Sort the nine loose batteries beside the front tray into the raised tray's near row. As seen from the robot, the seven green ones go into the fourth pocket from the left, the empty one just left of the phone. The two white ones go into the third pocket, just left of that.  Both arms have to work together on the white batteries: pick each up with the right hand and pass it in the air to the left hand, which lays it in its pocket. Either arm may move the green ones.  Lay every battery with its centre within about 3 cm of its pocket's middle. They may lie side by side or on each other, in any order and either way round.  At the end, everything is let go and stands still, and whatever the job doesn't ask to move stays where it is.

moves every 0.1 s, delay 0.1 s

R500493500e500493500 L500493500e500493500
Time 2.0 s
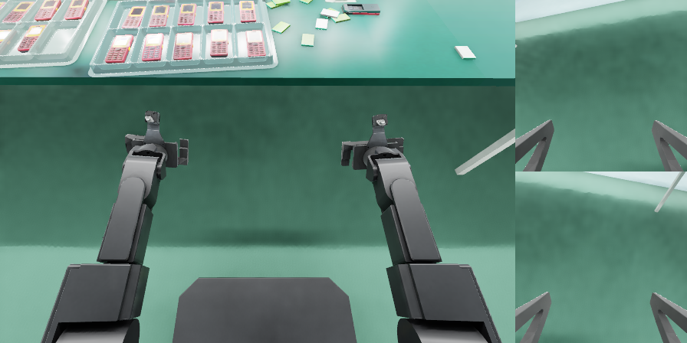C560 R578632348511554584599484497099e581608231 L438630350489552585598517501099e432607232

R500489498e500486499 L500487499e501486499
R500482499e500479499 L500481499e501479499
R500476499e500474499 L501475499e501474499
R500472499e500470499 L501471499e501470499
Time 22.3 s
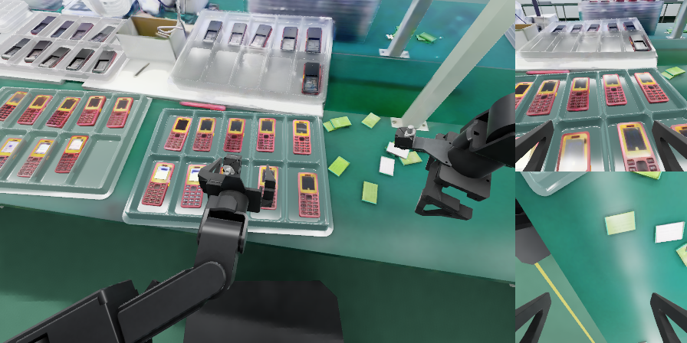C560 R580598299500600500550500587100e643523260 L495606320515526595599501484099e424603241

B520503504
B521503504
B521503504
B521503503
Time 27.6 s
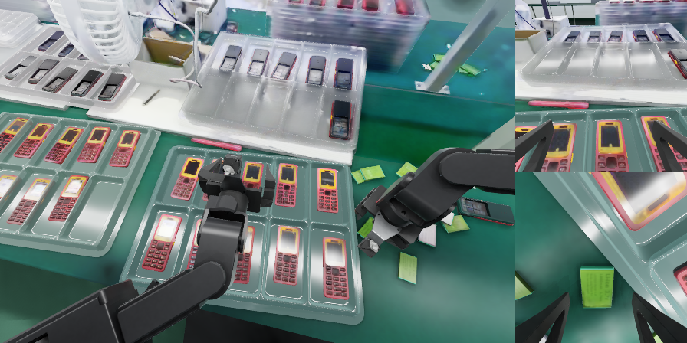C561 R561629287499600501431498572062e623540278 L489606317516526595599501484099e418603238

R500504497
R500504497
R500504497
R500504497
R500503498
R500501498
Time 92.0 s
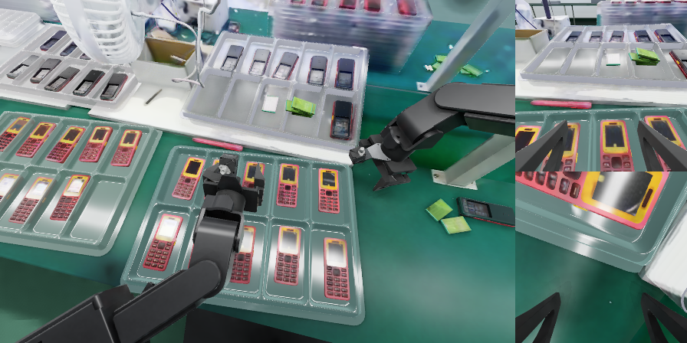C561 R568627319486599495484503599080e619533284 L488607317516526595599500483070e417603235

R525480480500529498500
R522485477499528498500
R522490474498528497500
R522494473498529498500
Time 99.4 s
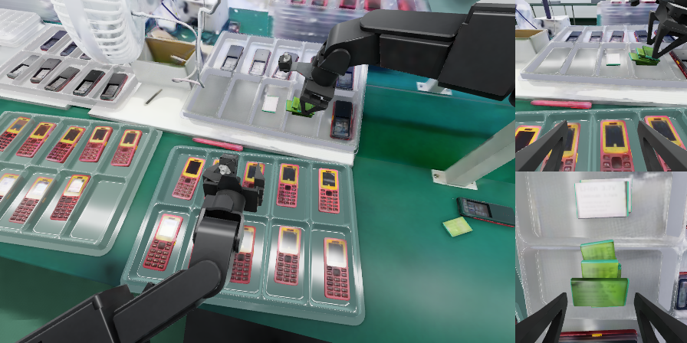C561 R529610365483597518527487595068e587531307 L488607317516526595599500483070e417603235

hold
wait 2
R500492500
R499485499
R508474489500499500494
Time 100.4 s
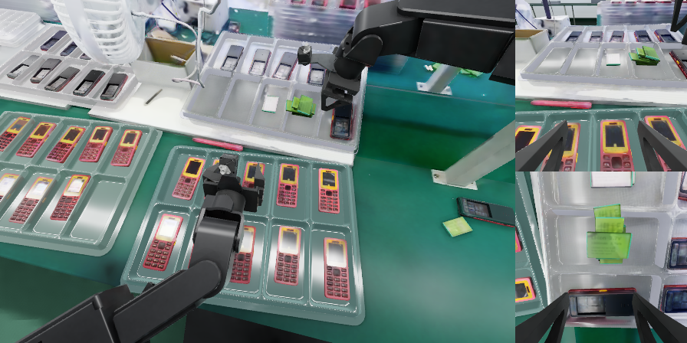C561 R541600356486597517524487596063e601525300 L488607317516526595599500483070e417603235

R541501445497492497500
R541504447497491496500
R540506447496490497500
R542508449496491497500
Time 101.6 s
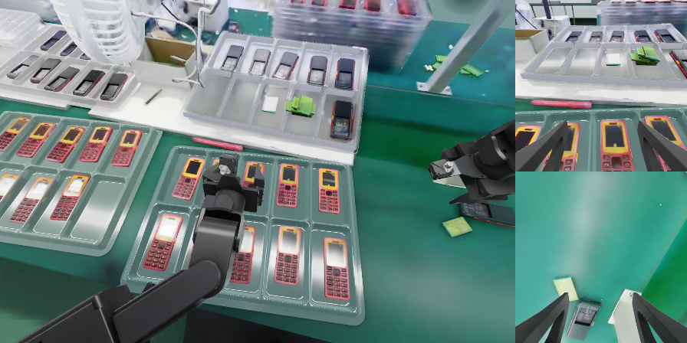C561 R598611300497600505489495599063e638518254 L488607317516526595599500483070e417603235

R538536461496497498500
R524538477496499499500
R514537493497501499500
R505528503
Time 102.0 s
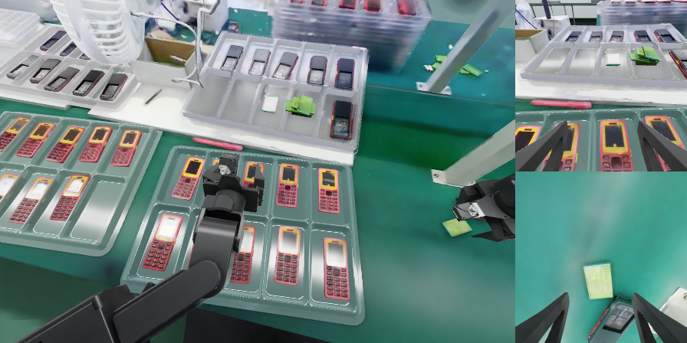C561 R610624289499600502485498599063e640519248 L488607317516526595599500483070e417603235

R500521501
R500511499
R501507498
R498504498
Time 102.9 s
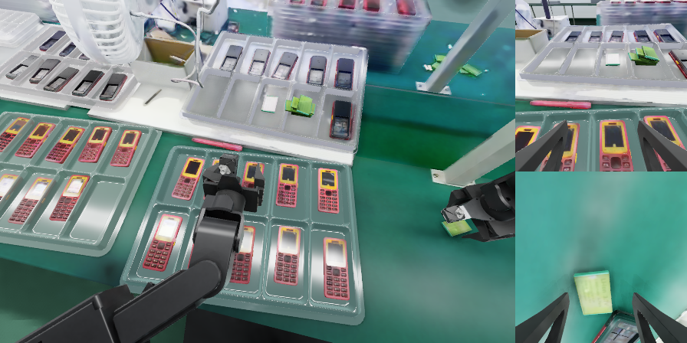C561 R611630290500600501484499599063e639522253 L488607317516526595599500483070e417603235

hold
hold
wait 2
R502502498499494500500
R505505496499487501500
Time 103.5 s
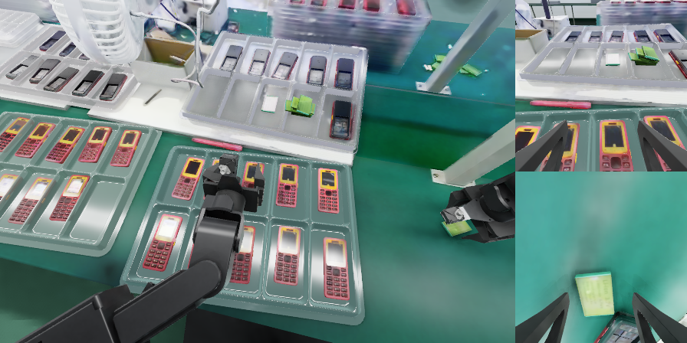C561 R611631290500600501482499598063e639522253 L488607317516526595599500483070e417603235

R505505498500492500500
R504504499
R501502499
hold
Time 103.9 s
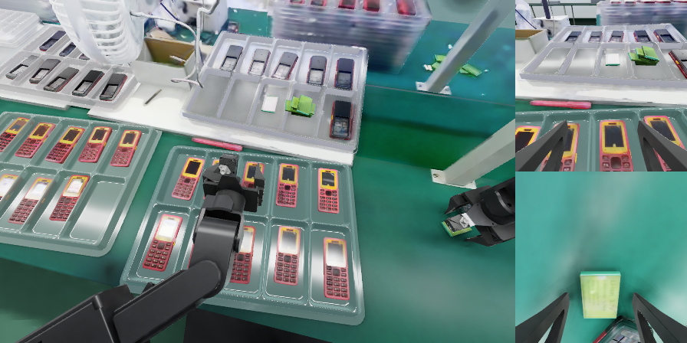C561 R613633289500600500473499596063e638523254 L488607317516526595599500483070e417603235

hold
hold
R500499501500500500460
R500499501500500500460
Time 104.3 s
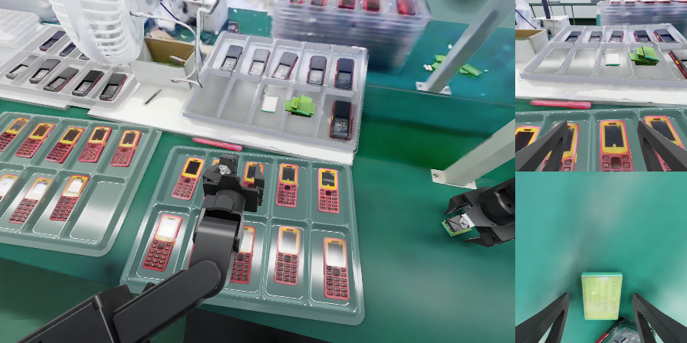C561 R613633289500600500473500596055e638523254 L488607317516526595599500483070e417603235

R500499501500500500460
R500499501500500500467
R500499501500500500467
R500499501500500500467
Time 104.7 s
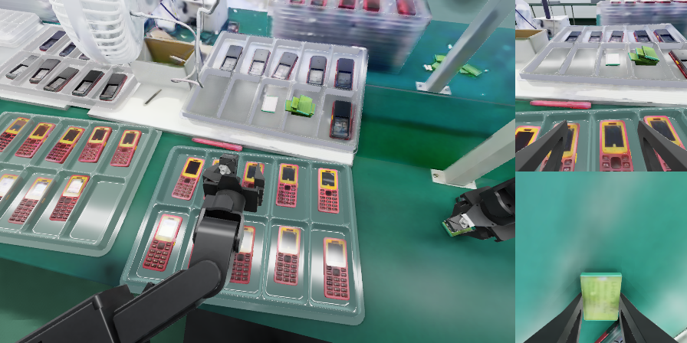C561 R613633289500600500473500596034e638523254 L488607317516526595599500483070e417603235

R499492500
R498485498
R490467501
R483451505
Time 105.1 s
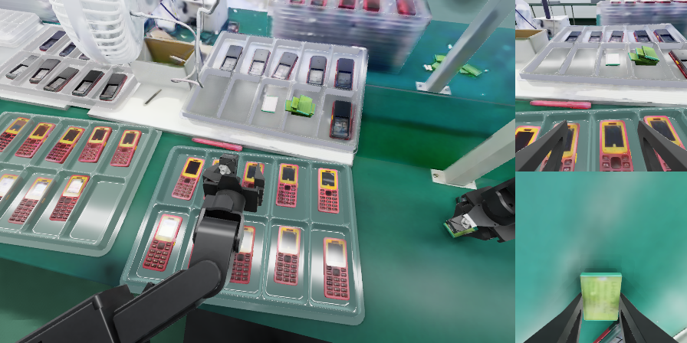C561 R613630288501600498473502596034e639522253 L488607317516526595599500483070e417603235

R466451523504500502490
R454457535504499502490
R446467544503498503490
R444472549504501504490
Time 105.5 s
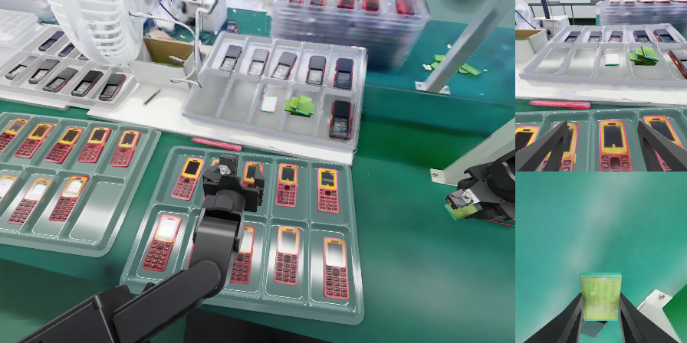C561 R601614295501600498477502597034e638518254 L488607317516526595599500483070e417603235

R449478549504505503490
R454481550504508503490
R454483551505510504490
R453485551505511505490
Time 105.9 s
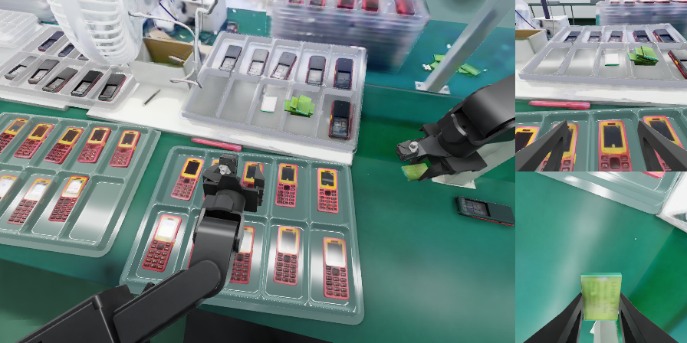C561 R579606313495600502485498599034e630519271 L488607317516526595599500483070e417603235

R453487550504511505490
R453488551505512505490
R452488552505512505490
R452489551504512505490
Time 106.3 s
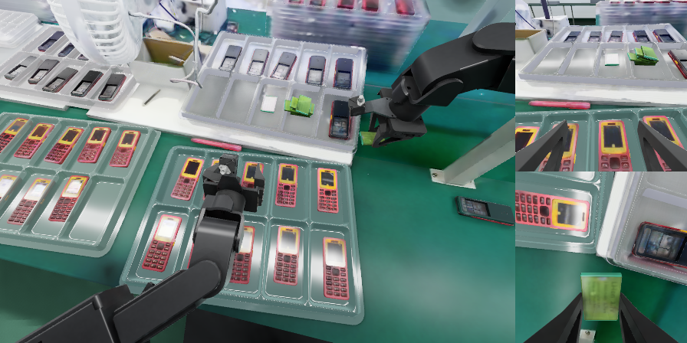C561 R559603332489599508503492600034e618520287 L488607317516526595599500483070e417603235

R452492553504512504490
R452494552504511505490e459511531
R454499551504510504490e456513528
R457505547502510504490
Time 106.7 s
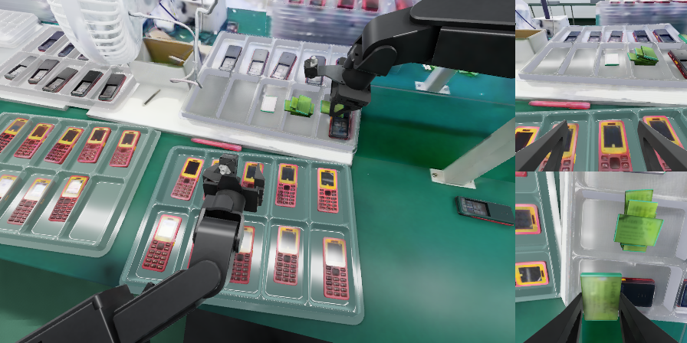C561 R538600353485598516518487597034e602523300 L488607317516526595599500483070e417603235

R473515532500506502490
R487519522500504502490
R506519511499503500490
R513517506
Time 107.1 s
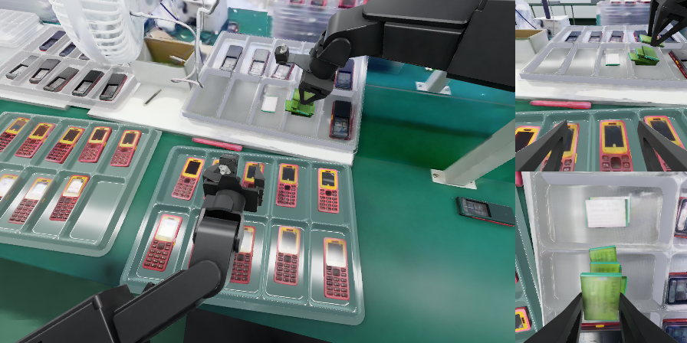C561 R527605364482597518526487596034e588527307 L488607317516526595599500483070e417603235

R508509502
R504505500
R501503498
R502502498
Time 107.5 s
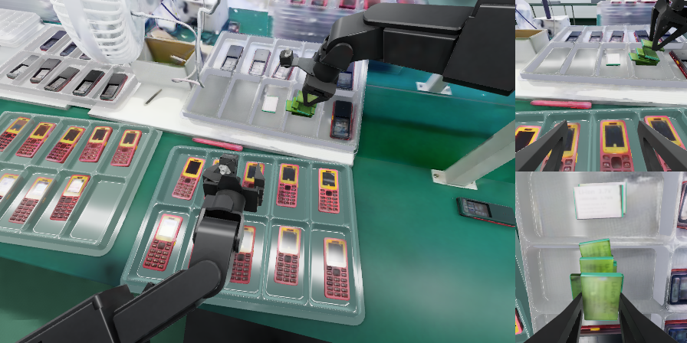C561 R529607366483597518527487595034e587529307 L488607317516526595599500483070e417603235

R501502498
R501503498
R501502498
R501502498
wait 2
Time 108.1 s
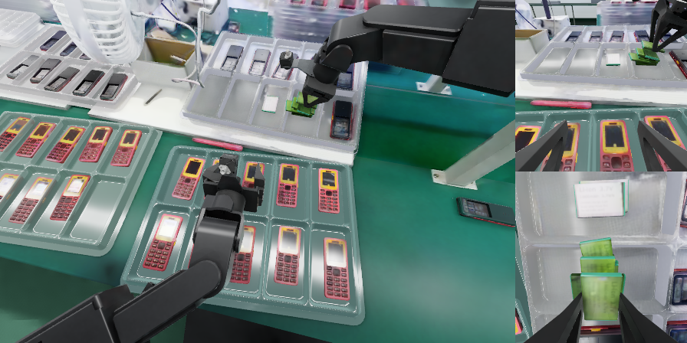C561 R530608365483597518527487595034e587529307 L488607317516526595599500483070e417603235

R501500500500500500516
R501500500500501500516
R501500500500500500514
hold
hold
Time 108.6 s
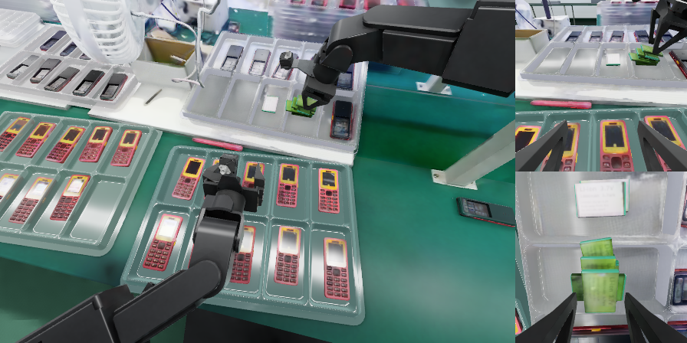C561 R530608365483597518527487595048e587529307 L488607317516526595599500483070e417603235

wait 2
R500493500
R499487499
R503472492501500501523
R507459486501500502523
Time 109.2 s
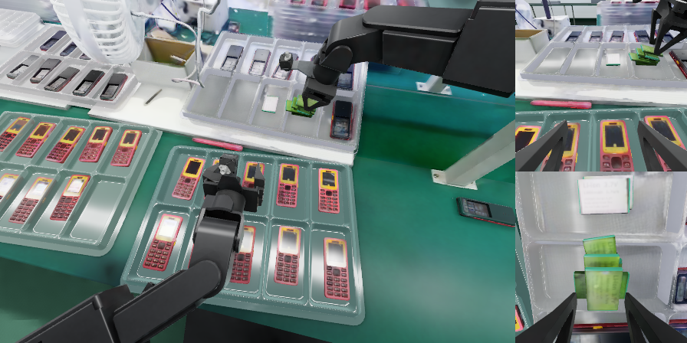C561 R530608364485597517526487596048e587529307 L488607317516526595599500483070e417603235

R520458473502500502512
R526466460
R530479446499498502500
R530483444499498503500
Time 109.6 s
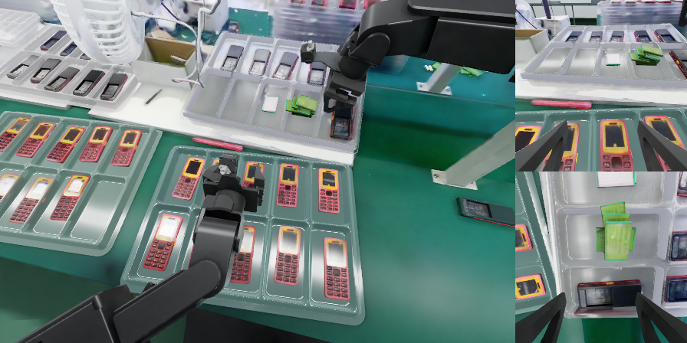C561 R539597355486597519528486595069e602523300 L488607317516526595599500483070e417603235

R528485444500498503500
R530487444
R527490450
R524494456
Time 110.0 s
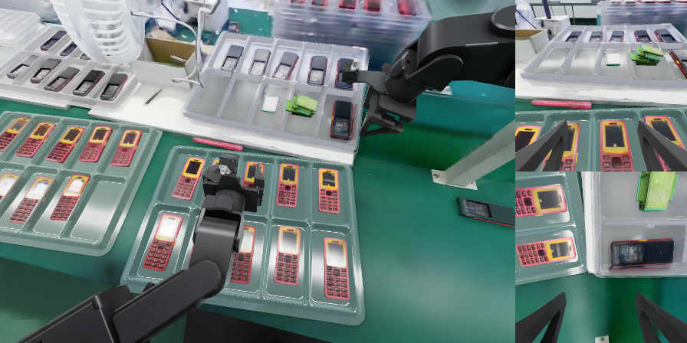C561 R553592334484597518528487595069e621520283 L488607317516526595599500483070e417603235

R515497469
R510498478
R504499490
R501499495
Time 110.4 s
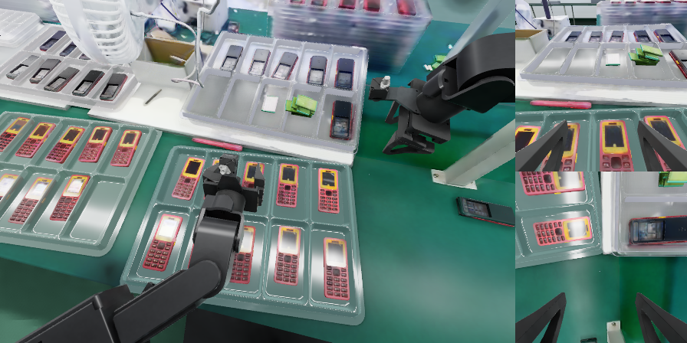C561 R561591321483597518527487595069e630518272 L488607317516526595599500483070e417603235

R500499498
hold
R500499498
hold
hold
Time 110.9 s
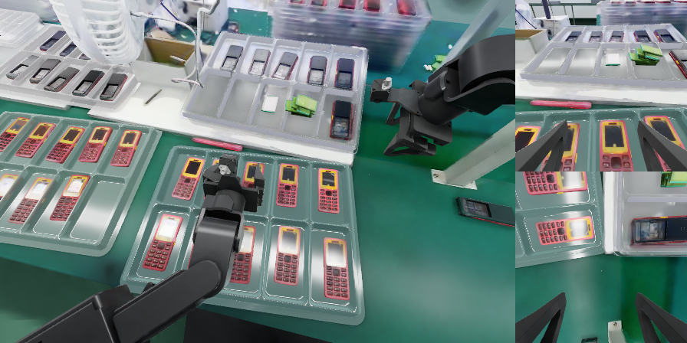C561 R561591320483597518527487595069e630518271 L488607317516526595599500483070e417603235

hold
hold
hold
hold
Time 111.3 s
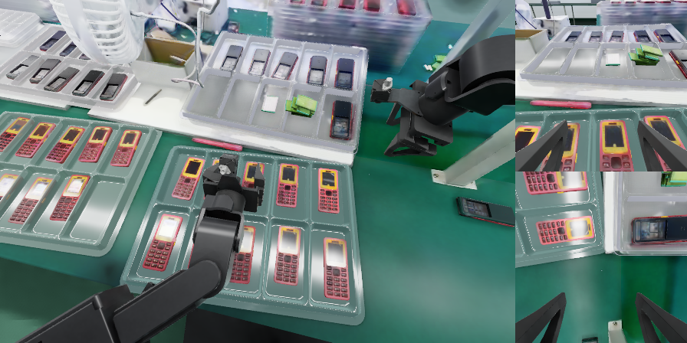C561 R561591320483597518527487595069e630518271 L488607317516526595599500483070e417603235

hold
hold
hold
hold
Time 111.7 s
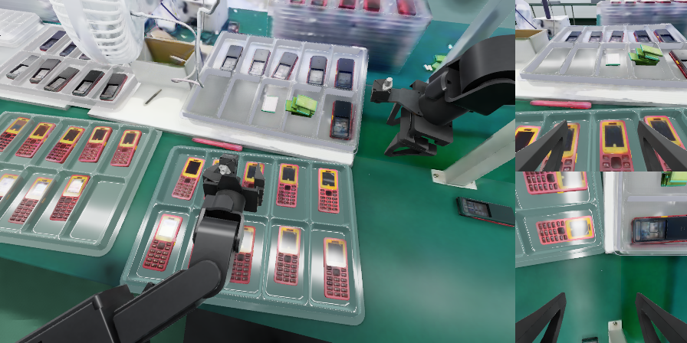C561 R561591320483597518527487595069e630518271 L488607317516526595599500483070e417603235

hold
hold
hold
hold
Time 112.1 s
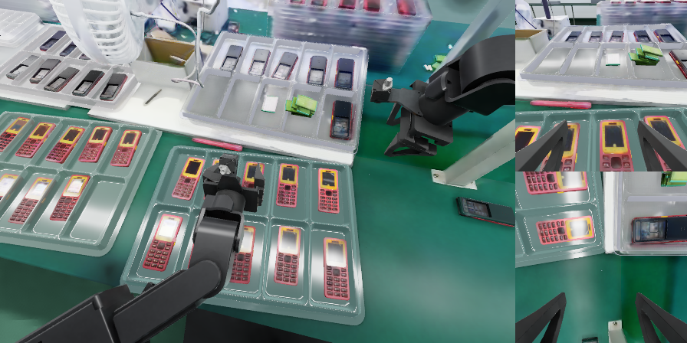C561 R561591320483597518527487595069e630518271 L488607317516526595599500483070e417603235

done
